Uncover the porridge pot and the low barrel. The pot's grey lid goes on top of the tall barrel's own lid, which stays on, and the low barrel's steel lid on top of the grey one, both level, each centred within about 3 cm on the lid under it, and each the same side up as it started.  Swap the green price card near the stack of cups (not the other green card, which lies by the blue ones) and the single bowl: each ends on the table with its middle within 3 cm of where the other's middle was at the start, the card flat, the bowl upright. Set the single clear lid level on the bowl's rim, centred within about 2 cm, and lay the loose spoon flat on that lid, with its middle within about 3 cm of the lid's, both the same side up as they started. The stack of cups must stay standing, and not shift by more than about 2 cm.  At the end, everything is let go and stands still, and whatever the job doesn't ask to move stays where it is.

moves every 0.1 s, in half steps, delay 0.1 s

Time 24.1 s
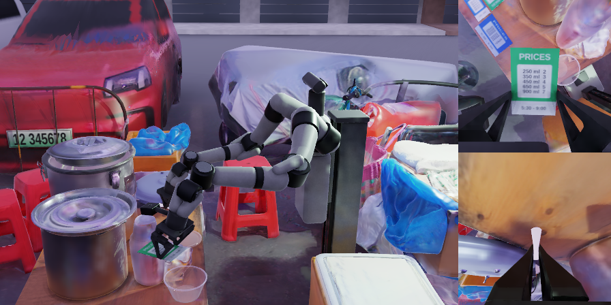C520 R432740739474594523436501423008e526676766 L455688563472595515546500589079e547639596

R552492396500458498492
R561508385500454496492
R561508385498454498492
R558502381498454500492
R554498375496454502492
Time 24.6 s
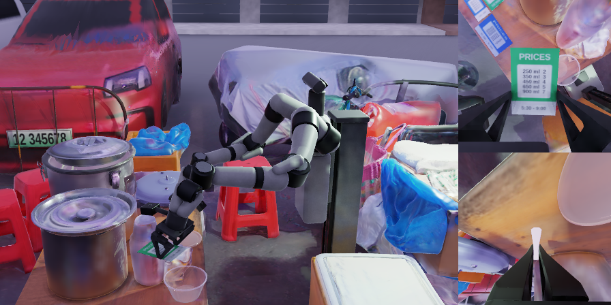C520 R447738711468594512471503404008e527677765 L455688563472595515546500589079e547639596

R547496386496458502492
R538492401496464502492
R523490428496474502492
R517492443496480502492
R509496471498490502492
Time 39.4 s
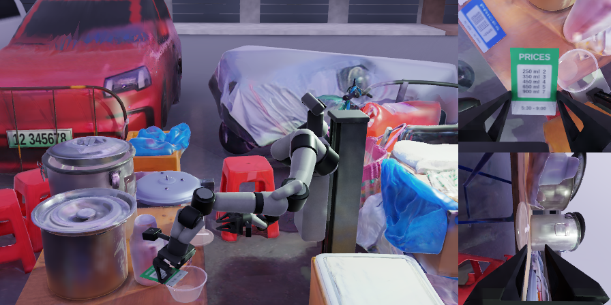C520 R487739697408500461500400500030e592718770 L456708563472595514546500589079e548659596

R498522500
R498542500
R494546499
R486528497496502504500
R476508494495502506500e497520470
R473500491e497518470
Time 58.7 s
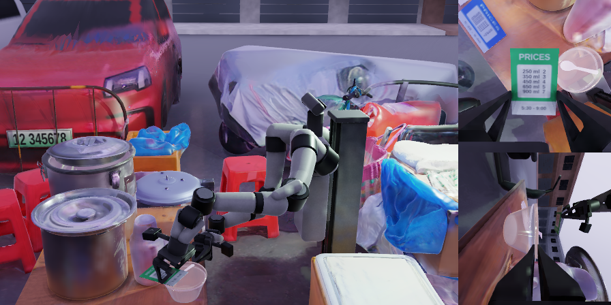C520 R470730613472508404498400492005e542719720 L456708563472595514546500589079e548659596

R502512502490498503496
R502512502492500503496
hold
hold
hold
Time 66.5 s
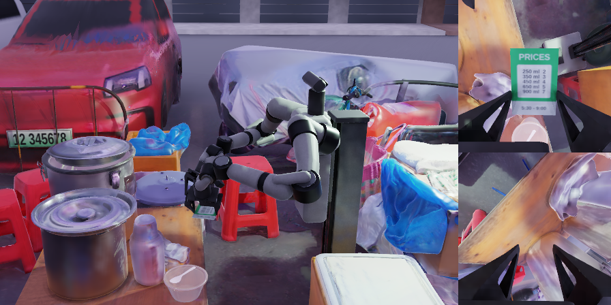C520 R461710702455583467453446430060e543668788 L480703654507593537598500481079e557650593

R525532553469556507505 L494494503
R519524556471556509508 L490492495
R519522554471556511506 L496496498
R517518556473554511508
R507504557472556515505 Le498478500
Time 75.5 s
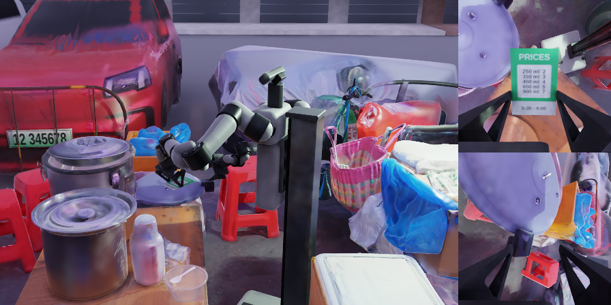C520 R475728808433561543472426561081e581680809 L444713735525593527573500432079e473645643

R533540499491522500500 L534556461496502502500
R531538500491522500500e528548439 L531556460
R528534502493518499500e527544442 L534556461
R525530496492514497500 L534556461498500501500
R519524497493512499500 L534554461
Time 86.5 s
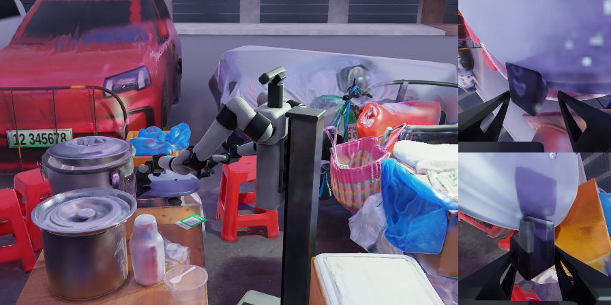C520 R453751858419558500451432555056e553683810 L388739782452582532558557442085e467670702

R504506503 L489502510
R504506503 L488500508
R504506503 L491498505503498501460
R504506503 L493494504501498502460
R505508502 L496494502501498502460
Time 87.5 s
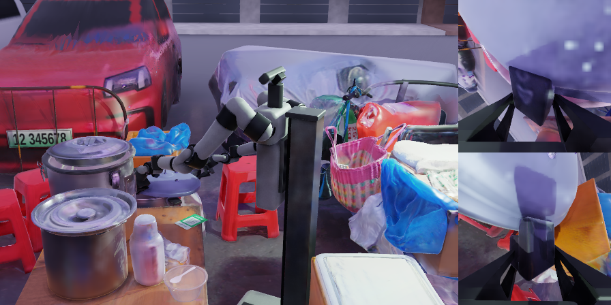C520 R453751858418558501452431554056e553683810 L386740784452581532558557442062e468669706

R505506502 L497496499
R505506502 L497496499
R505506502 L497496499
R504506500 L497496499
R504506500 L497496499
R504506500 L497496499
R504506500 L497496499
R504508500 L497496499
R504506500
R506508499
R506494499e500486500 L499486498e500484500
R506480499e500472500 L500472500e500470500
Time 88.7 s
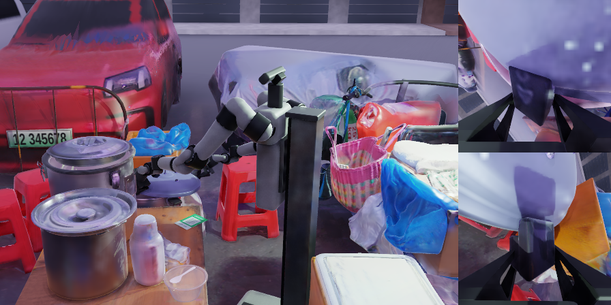C520 R452751858418558501453431555056e553683811 L387741783452582532559557442062e468669706

R504468498e493462495 L496456504e503462505
R501456506e482458487 L488442508e508458512
R496446509e471454479 L484432513504502507490e513454516
R493452513504498504490e462464470 L481438516505502509490e520468521
R489460514505498506490e455476460 L476444519505500511490e526482525
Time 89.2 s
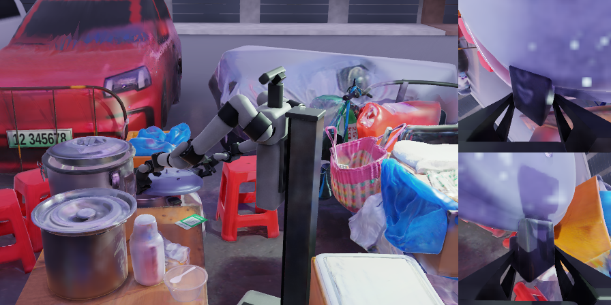C520 R455749856420560500451435558056e558678815 L389738781455584530561553441062e465663703

R489470510504496504490e452484455 L477454516505500511490e529490526
R489472510504496504490e452486455 L479462513505500509490e529492526
R489474505504496504490e452486455 L479462513505500509490e529492526
R489474505504496504490e452486455 L479462513505500509490e528492524
R493480504e454488454 L482466509504500507490e528494524
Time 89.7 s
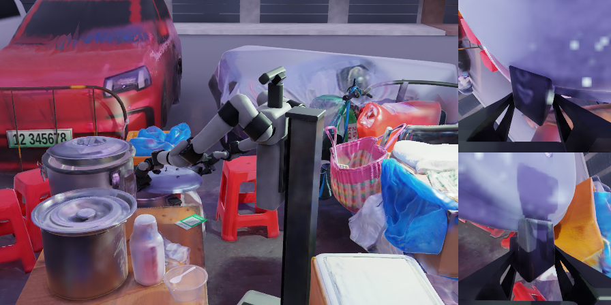C520 R454747857420559501452434557056e558676815 L389736782454583531560554441062e464662703

R496488502e456490453 L486474507503500505490e530496523
R498492501e455490451 L488480504e530498523
R499494498e455490451 L489486501e531498522
R498494496e455490451 L491488500e531500522
R498494496e455490451 L491488500e531500522
R498494496e455490451 L491488500e531500522
R498494496e455490451 L491488500e531500522
R499492498e455490451 L491488500e531500522
R499494498e455490451 L491488500e531500522
R499496498e455490451 L491488500e531500522
R499494498e455490451 L491488500e531500522
R498492496e455490451 L492488502e531500522
R498492496e455490451 L492488502e531500522
R499494498e455490451 L491488500e531500522
Re455490451 L491488500e531500522
R501496497e455490451 L491488500e531500522
R499496498e455490451 L491488500e531500522
R499496498e455490451 L491488500e531500522
R498492496e455490451 L492488502e531500522
R498494496e455490451 L491488500e531500522
R499494498e455490451 L491488500e531500522
R499494498e455490451 L491488500e531500522
R498494496e455490451 L491488500e531500522
R498494496e455490451 L491488500e531500522
R498494496e455490451 L492488502e531500522
R499494498e455490451 L492488502e531500522
R496462497 L492460497
R496430496502496499490 L491432496
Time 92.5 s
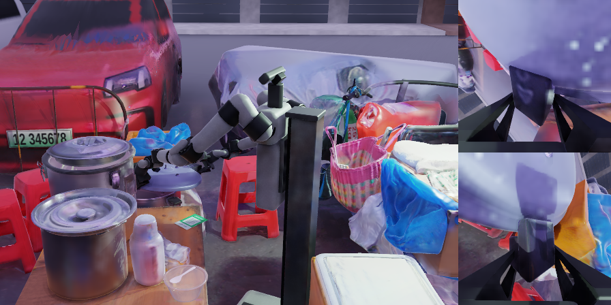C520 R454743858419558502453432557056e560673817 L388732783453582532559556442062e463659702

R495398498504494498490 L492398497
R496384500504494496490 L493386490501500502490
R497378499504492496490 L495382489503500501490
R499378498504492496490e534434523 L494384488503498501490e488462459
R501382497504494494490e531438518 L495388487e491466464
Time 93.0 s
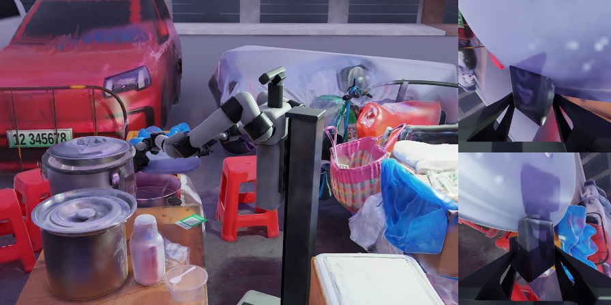C520 R452718858419558501452432555056e567660823 L388709782453582533560557444062e460651693

R497382495504494494490 L495390485500498500490
R497386490504492494490 L496392484
R494376492504492496490 L495386487503496501490
R493368495507492496490 L491378487
R492368493507492496490e509442504 L490380485502496504490
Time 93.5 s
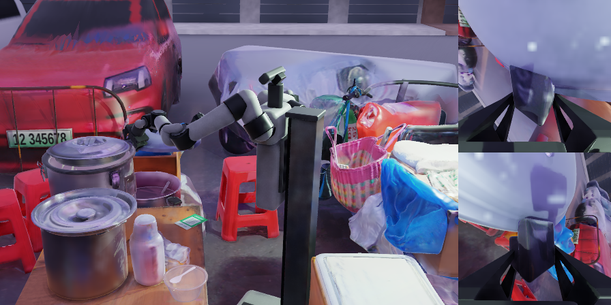C520 R452690858421561500448433553056e572645826 L389683781455583534563556446062e458642687

R489382483504492496490e505456502 L488390477501496502490e498466483
R489394474504492496490 L486400469e499472480
R486404462504492496490 L483420457500496500490
R480406456504492496490 L479424450
R468410449504488498490 L478424435501492502490
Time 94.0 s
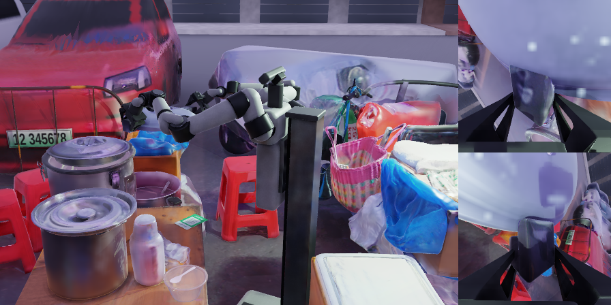C520 R448662854423563501445433549056e571635827 L388658775456583535565557449062e458632681

R459418445504484498490 L479424423499488503490
R448432437502480499490e448530504 L478438408497484504490
R442440430502478499490e438532502 L478448399497482504490
R435452416500476500490 L475458385497480504490
R431454407503476501490 L472466378497480504490
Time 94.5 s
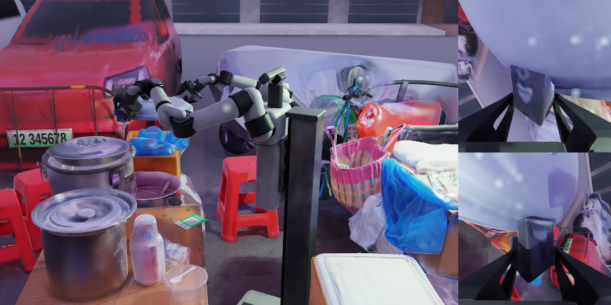C520 R438649843423564493440433543056e562638827 L386644758453582532570557457062e460626671

R428460397503478501490 L467474369496480502490e523490430
R428466393503478501490 L467484364496478502490e526494431
R426470389503476501490 L467492364496478500490
R423472389503476501490 L467496364496480500490
R424470386503478501490e410508467 L464494366496480502490
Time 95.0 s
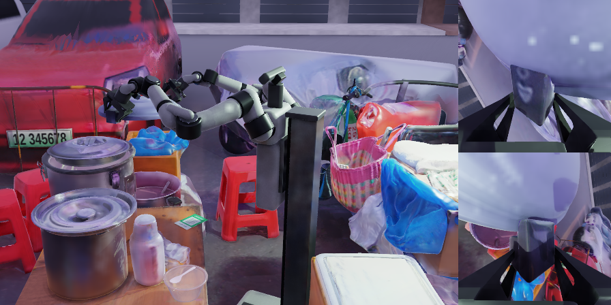C520 R420645822425564481434433534056e543641824 L382638730448582524575557467062e466622655

R426468385502478504490e411508462 L464492366496480502490
R433478381499482503490 L457494371495486503490
R440484382498486501490 L451496372494490501490
R442486381499488503490 L447498372494490501490e513506478
R442484381499490503490 L446496375492492502490e507510483
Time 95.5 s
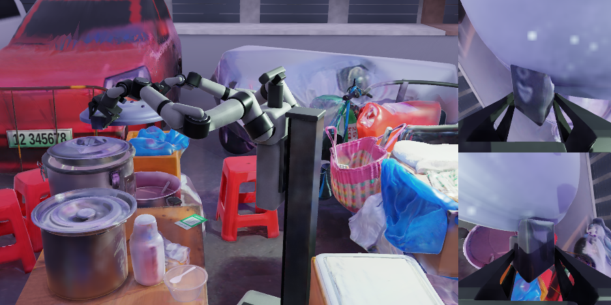C520 R403644798428564473431434529056e524643815 L374635703446582518578557473062e473618645

R441490379499490503490 L447500372491490500490
R441496379498488501490 L449506371491490500490
R442494381499488503490 L449502371492490502490
R444490380499488503490e435496425 L449500371492490502490
R448494383499488503490e441496422 L453502376491490500490
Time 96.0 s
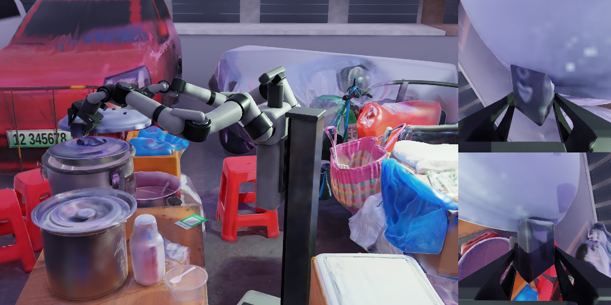C520 R387646773429562468430434528056e509642802 L362635677445583513579556474062e473620644

R450504384496488500490 L458504382491490500490
R463516404498490501490 L468518406494494501490
R477524424501494502490 L477532427
R490526449 L483536448
R494524461 L488536459
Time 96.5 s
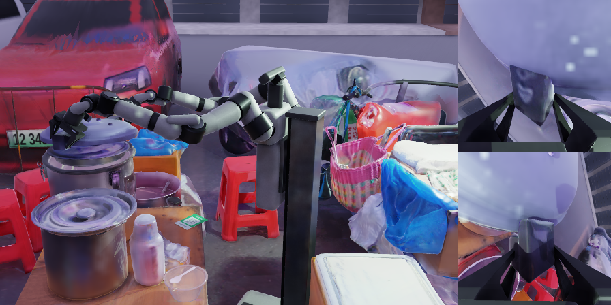C520 R377652752429561464430434527056e499642787 L354640656445583508580555476062e469623649

R497512477 L495520471e496516497
R501498484 L497506481e500510496
R504492489 L500498482
R503492492 L501494484
R503490492 L501494484
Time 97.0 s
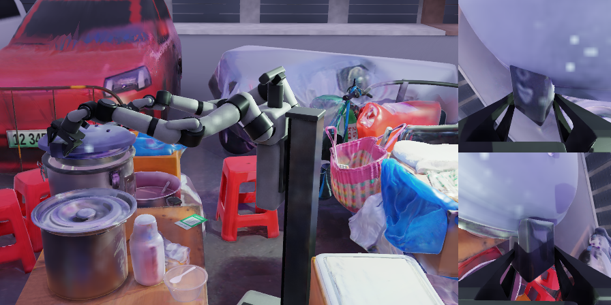C520 R376656749430561464429434527056e498644785 L353644653445583508580555476062e468626649

R503492492 L501494484
R503492492 L501494484
R503492492 L501494484
R503492492 L501496484
R503490492 L500496482
R505496488 L502502481
R506502486 L504506478
R506498486 L503506479
R506498486 L504510480
R508500485 L504510480
R506498486 L504510480
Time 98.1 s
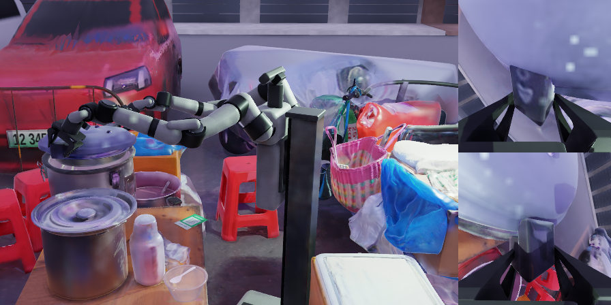C520 R376657748430561464429434527056e498644785 L353645651445583508580555476062e469626647

R504500487 L503510483
R504502489 L500510487
R503502492 L500512487
R503502492 L498514487
R502504490 L500516487
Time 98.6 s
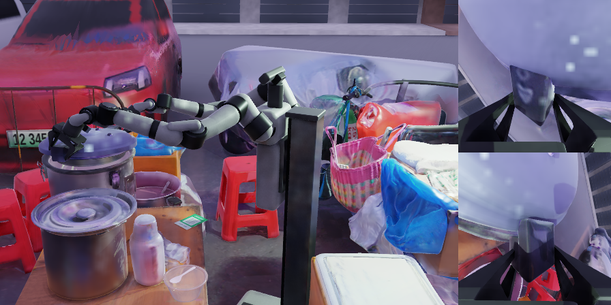C520 R377659747430561464429434527056e498646785 L354648651445583508580555476062e470627646

R504504489 L500516487
R503504492 L499514485
R503502492 L499514485
R502504490 L500514487
R504508489 L500518487
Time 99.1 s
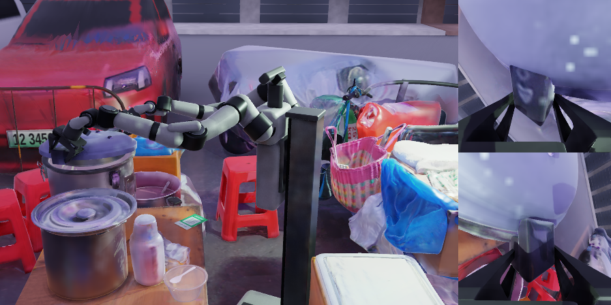C520 R377661748429561464430434526056e499647785 L354650651445583508580555476062e470628645

R504512489 L502522486
R500500500500500500490 L500500500500500500490
R500500500
hold
L502502495
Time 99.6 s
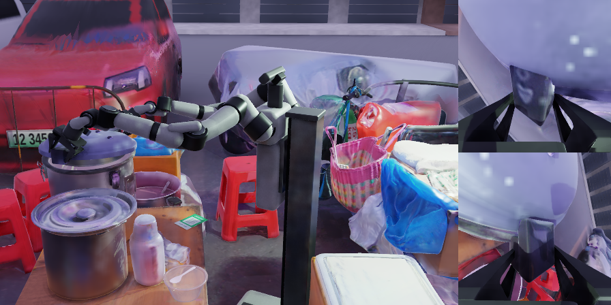C520 R376661748428560464431433526056e499647785 L353650651444582508579556476062e471628645

R501498497500498500533 L502502495500500500527
R501500497500498500533 L501502497500500500527
R501500497500498500529 L503506496499500498524
R501498497502500499509 L506524495496500493505
L507534496496502491500
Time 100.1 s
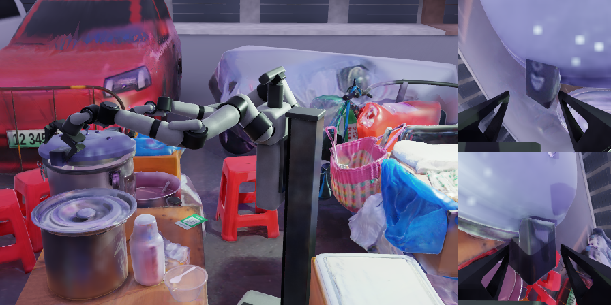C520 R376662748429560464431433527087e499648785 L352644651440580509577560478088e471627645

L506530499496502493500
L505524497497500495500
L503514501
hold
L501496502
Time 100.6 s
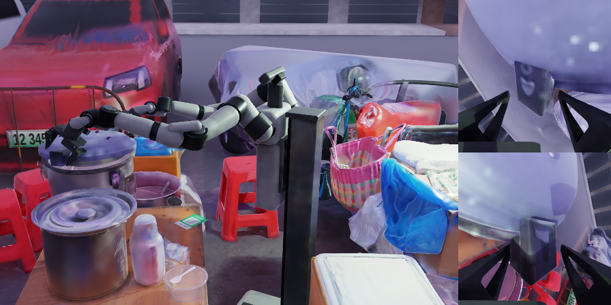C520 R377662748429560464430433527087e499648785 L353649651443582508579557477088e471627645

L501496502
hold
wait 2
R517484507 L513480498
R532470515 L525460496
R550452529 L540442487
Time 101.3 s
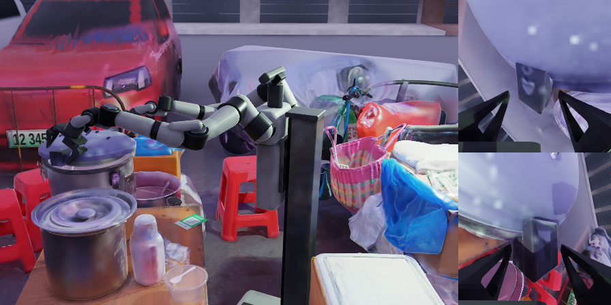C520 R379660747429561464430434526087e500648787 L355647652443582509579557477088e472626643

R559454547 L549438478
R558458558500502500496 L555460448483506493500
R553462565 L556494420471514483500
R548462583500502500490 L562524400463518476496
R546468591500502500492 L563536393462520474500
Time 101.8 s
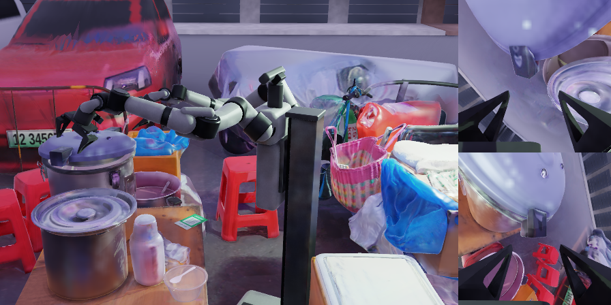C520 R393648757429560463430433526082e509648800 L368637642449586503580549464087e481615637

R545472594502502499489 L563536388461520475494
R546472587502500499493 L563530388462520477500
R540472576501500502491e539506534 L560528396462520477500
R536476567501502502494e533508526 L556530398462520477500
R528488547500500500494 L543546420473516482500e499510494
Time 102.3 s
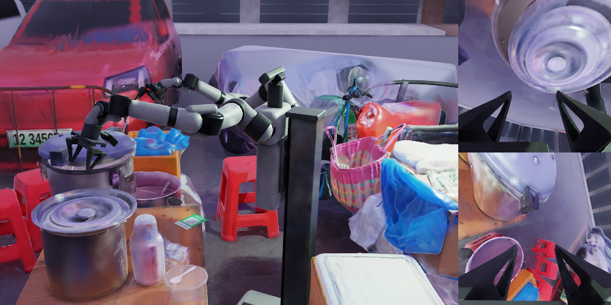C520 R403639777428560464431433527064e519647811 L383645615467592479577514438080e484613635

R520490535 L530560440483510488500e504502494
R510492520 L515570468491506491500
R504496509 L504566485496502496500
L493546499
L498540496
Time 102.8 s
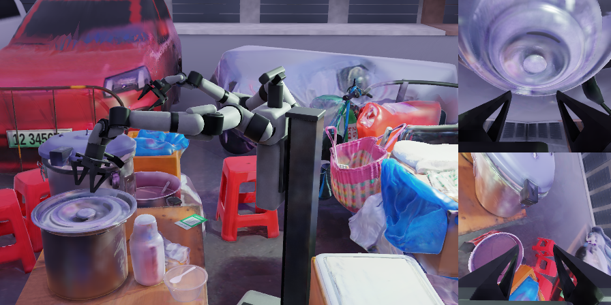C520 R406638783429560464430433527060e522648814 L388659605472592471574501432080e484614635

L498514496
hold
L499498498
L497498499
hold
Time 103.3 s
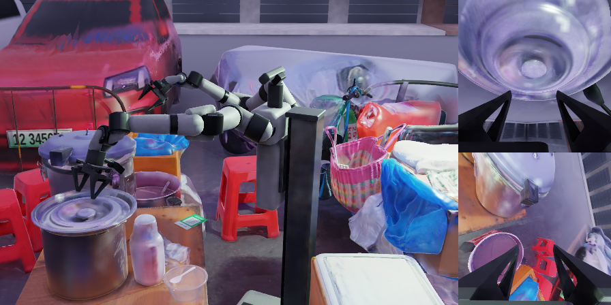C520 R406638783429560464430433526060e522648814 L388663604473591470574500433080e484614634

hold
hold
hold
L497518499
L495536498
L497552495500500500495
